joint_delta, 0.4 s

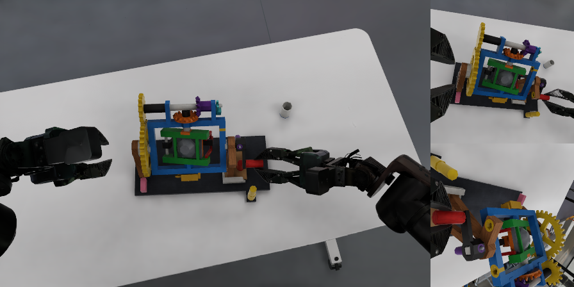R joints -16 -62 37 -94 -11 -18 34, 461 -189 115, 40 76 -51, 86 -12 50, 19. L joints -78 60 -61 -128 25 60 -58, 472 127 316, 29 -45 -85, -95 -3 -31, 29. Camera 149 -28 1099, 36 -7 -93, -18 -98 0

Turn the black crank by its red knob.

R515471492462484512490486 L500500500500500500500501
